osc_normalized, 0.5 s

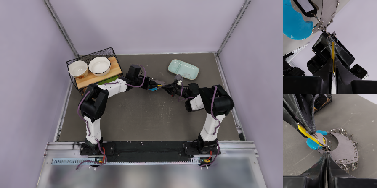R 367 -102 102, 51 86 0, 86 -51 -1, 2. L 362 -61 135, 23 -82 -53, 73 -22 65, 4. Camera -165 16 960, 49 3 -87, 0 -100 -3

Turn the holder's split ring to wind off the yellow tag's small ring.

[0.000, 0.000, 0.001, 0.000, -0.001, 0.000, 1.00, -0.030, 0.016, -0.023, -0.018, 0.126, 0.065, 1.00]
